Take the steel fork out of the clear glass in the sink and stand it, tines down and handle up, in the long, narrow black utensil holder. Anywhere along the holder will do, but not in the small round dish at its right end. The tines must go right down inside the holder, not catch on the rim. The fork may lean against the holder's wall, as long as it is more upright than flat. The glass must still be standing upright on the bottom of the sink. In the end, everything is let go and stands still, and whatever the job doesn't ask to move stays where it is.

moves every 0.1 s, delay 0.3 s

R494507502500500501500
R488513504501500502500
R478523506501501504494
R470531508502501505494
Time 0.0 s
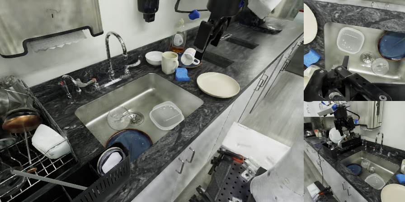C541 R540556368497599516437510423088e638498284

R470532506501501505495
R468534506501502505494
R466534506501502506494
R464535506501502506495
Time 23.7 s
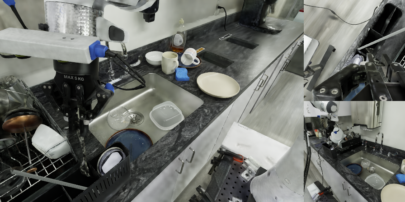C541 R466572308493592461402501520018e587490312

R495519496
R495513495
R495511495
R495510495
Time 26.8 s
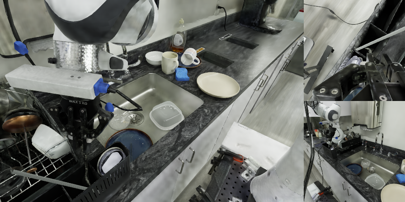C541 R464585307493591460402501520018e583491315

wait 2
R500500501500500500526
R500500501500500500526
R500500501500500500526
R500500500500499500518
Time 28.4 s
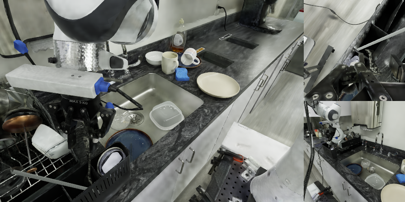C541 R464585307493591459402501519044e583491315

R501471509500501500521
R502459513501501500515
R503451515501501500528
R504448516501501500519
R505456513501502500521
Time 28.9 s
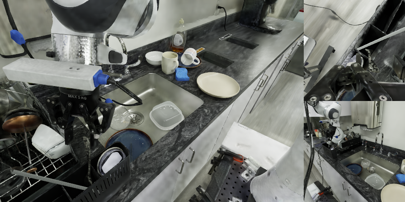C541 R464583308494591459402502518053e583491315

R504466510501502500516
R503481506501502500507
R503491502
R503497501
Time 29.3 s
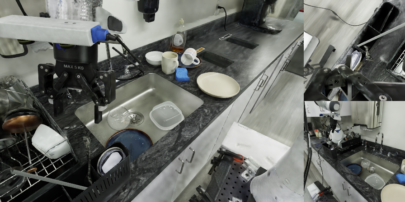C541 R465567312493591459402501517084e586490314

R503498500
R503498501
R503498501
R502498501
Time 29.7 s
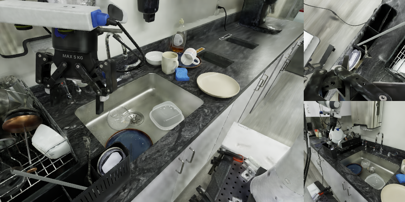C541 R465564313493591459401500517088e586490314

R502499500
R502499500
hold
hold
R501502499
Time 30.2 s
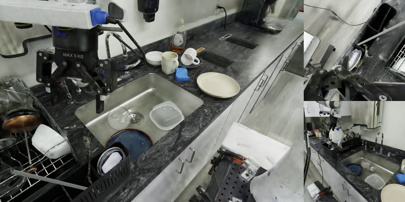C541 R465563313493591459402501519088e587490314

R501502499
R501502499
hold
hold
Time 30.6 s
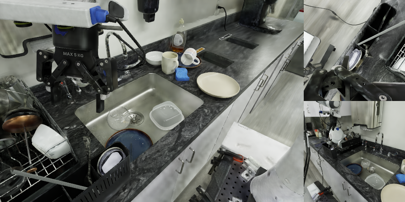C541 R465563313493591459402501519088e587490314

hold
hold
hold
hold
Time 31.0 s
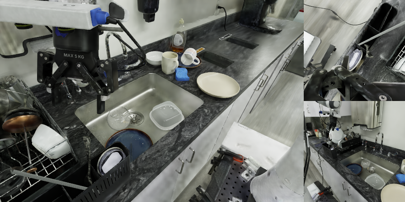C541 R466564313493591459402501519088e587490314

hold
hold
hold
hold
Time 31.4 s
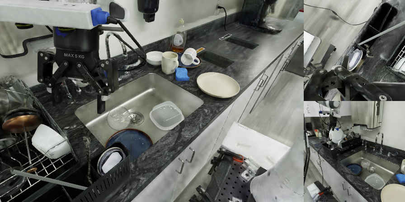C541 R466563313493591459402501519088e587490314

hold
hold
hold
hold
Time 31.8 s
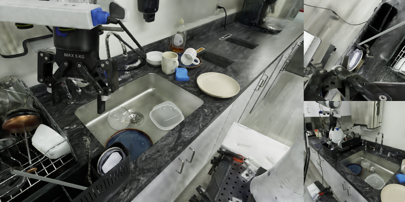C541 R466563313493591459402501519088e587490314

hold
hold
hold
hold
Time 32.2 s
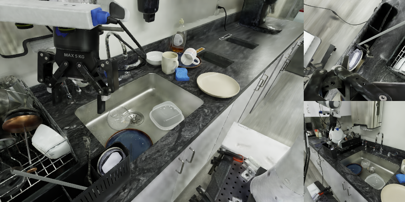C541 R466563313493591459402501519088e587490314

done
